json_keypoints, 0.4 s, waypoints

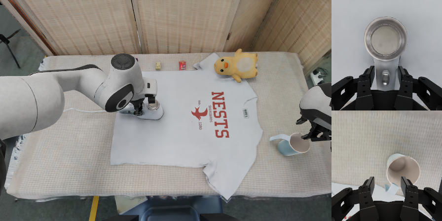R 396 -515 153, -4 2 -100, -100 -5 4, 48. L 540 111 70, 0 0 -100, -100 -1 0, 42. Camera 185 -22 842, 40 2 -92, -1 -100 -3
{"right": {"points": [400.3, -517.0, 272.7, 429.6, -513.2, 151.5, 362.0, -516.3, 154.0]}, "left": {"points": [539.6, 110.8, 189.5, 509.1, 110.4, 69.5, 570.6, 110.9, 69.6]}}

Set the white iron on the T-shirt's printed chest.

{"right": {"points": [403.0, -518.4, 279.6, 430.1, -518.2, 158.0, 363.1, -520.5, 161.6]}, "left": {"points": [539.0, 107.8, 224.4, 527.8, 107.5, 104.5, 549.4, 107.5, 104.4]}}
